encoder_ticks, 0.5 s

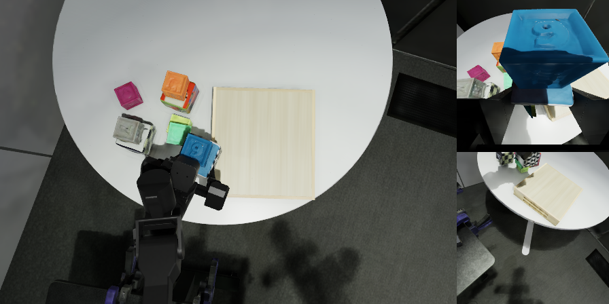R joints 24 100 65 -11 18 18, 443 136 195, 72 -3 -69, -3 -100 1, 67. Camera 416 48 942, 10 3 -99, 32 -95 0
2318,3190,2786,1922,2258,2255,67

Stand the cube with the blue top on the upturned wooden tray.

2174,3415,3018,1916,2242,2240,50
